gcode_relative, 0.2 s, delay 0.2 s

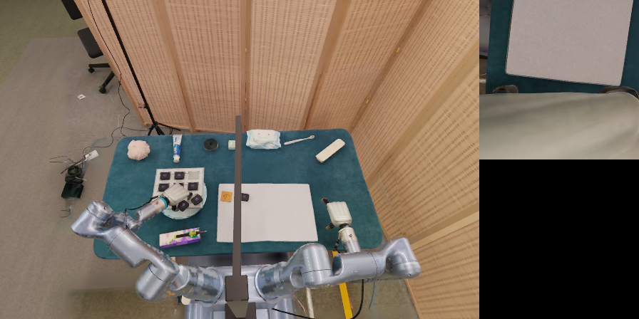R 287 -392 142, 23 38 -90, 95 9 29, 103, tips -24 69 138, -34 157 144, -32 80 87, -47 77 77, -62 78 66. L 369 251 128, -9 -11 -99, 72 -69 1, 57, tips 1 84 128, 17 134 144, 24 77 98, 36 78 78, 52 78 69. Camera -129 -8 1287, 53 -1 -85, -3 -100 -1

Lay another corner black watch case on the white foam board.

T1 G91 G1 X0.0 Y0.0 Z0.0 A0.0 B0.0 C0.0 S103.0
T2 G91 G1 X-0.4 Y-0.1 Z0.0 A0.0 B0.0 C0.0 S64.0
